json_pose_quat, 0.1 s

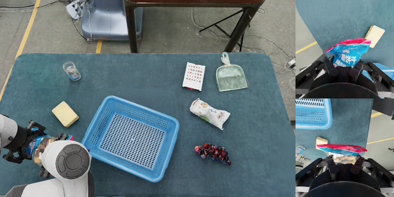R 312 326 180, 13 57 -81, -97 26 2, 68. L 337 388 162, -7 -14 -99, 92 -40 -1, 72. Camera 236 -21 862, 40 2 -92, 4 -100 -1
{"right": {"position": [0.312, 0.326, 0.180], "rotation": [0.237, -0.577, 0.757, 0.196], "gripper": 0.068}, "left": {"position": [0.337, 0.388, 0.162], "rotation": [0.039, 0.832, 0.549, -0.069], "gripper": 0.072}}

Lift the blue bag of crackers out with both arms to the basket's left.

{"right": {"position": [0.310, 0.366, 0.130], "rotation": [0.245, -0.574, 0.758, 0.186]}, "left": {"position": [0.330, 0.420, 0.125], "rotation": [0.042, 0.838, 0.540, -0.065]}}
